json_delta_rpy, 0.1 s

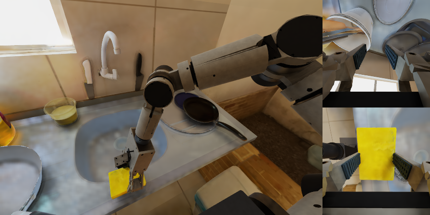R 351 -27 48, 0 26 -97, 100 0 0, 63. L 412 778 289, 49 13 -86, -41 91 -9, 41. Base. Head -24 39. Camera 159 -20 484, 69 -35 -63, -39 -92 8

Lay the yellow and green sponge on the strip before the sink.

{"right": {"position": {"x": -2.2, "y": 0.4, "z": -10.4}, "grip": 0.29}, "left": {"grip": 0.56}}
